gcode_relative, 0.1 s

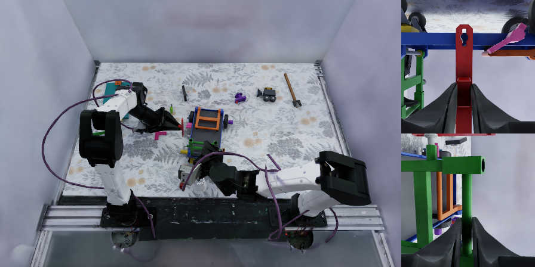R 206 26 167, 80 55 -23, 29 -3 96, 9. L 318 137 109, -9 -68 -73, 99 -13 0, 11. Camera -194 36 937, 50 1 -86, 0 -100 -1

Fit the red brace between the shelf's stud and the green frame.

T1 G91 G1 X0.0 Y0.0 Z0.0 A0.0 B0.0 C0.0 S0.0
T2 G91 G1 X0.0 Y0.0 Z0.0 A0.1 B-0.1 C0.0 S0.0
